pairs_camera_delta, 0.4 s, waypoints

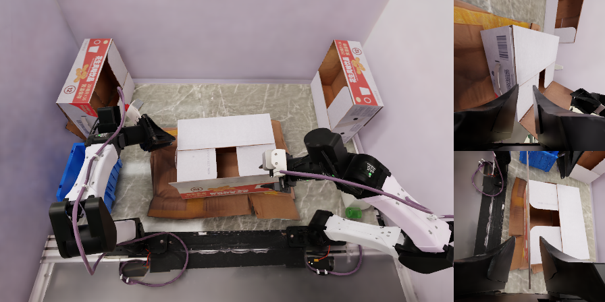R 96 67 707, -88 16 45, -6 -97 23, 51. L -190 -40 865, 72 -20 67, 55 -43 -72, 30. Camera 943, 4 -50 -86

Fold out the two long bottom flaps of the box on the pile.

R: position x=-2 y=+5 z=+15 rotation rx=+1.3 ry=-2.7 rz=-1.0 grip=-1 | L: position x=+0 y=+1 z=+1 rotation rx=-0.6 ry=+0.1 rz=-0.1 grip=-1
